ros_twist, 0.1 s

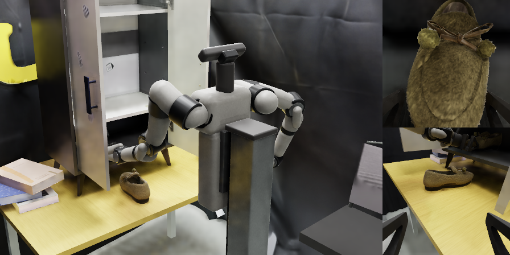R 334 -253 150, 57 82 -8, 82 -57 1, 89. L 745 110 159, 97 -7 -24, -7 -100 0, 89. Base. Camera -1002 980 968, 73 -59 -34, -63 -78 0

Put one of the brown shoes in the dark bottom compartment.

right_twist: {linear: {x: 0.000, y: 0.000, z: 0.000}, angular: {x: 0.00, y: 0.00, z: 0.00}}
right_gripper: {position: 0.090}
left_twist: {linear: {x: 0.001, y: 0.005, z: 0.003}, angular: {x: 0.00, y: 0.00, z: 0.00}}
left_gripper: {position: 0.090}
cmd_vel: {linear: {x: 0.000, y: 0.000}, angular: {z: 0.00}}
